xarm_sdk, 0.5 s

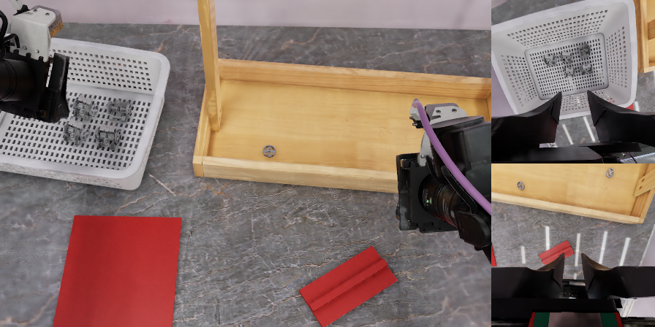R 271 -233 173, 56 5 -83, 11 -99 1, 36. L 441 331 162, 58 -15 -80, -28 -96 -1, 54. Camera -23 -3 841, 47 2 -88, 3 -100 0
right.set_servo_cartesian([270.7, -232.7, 172.7, 179.3, -34.4, 6.6])
right.set_gripper_position(359)
left.set_servo_cartesian([441.1, 330.9, 161.5, -178.9, -36.8, -16.7])
left.set_gripper_position(535)

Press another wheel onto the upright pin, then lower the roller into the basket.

right.set_servo_cartesian([270.7, -232.6, 172.7, 179.3, -34.5, 6.7])
right.set_gripper_position(364)
left.set_servo_cartesian([350.8, 295.7, 188.0, -179.5, -39.2, -8.4])
left.set_gripper_position(543)
